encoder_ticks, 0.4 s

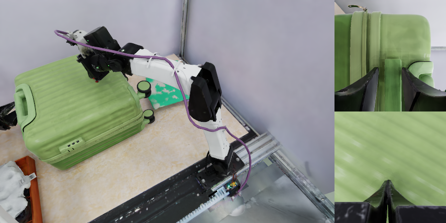R joints 33 113 114 -27 1 -1, 486 3 288, 74 48 -47, 55 -84 0, 0. L joints 17 137 89 48 53 -90, 594 328 167, 81 -58 -1, 1 0 100, 34. Camera -114 3 753, 52 -29 -80, -49 -87 0
2424,3337,3344,1736,2054,2035,0,2246,3604,3065,2593,2652,1022,34

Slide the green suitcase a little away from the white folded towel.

2424,3337,3344,1736,2054,2035,0,2252,3599,3069,2576,2655,1025,34
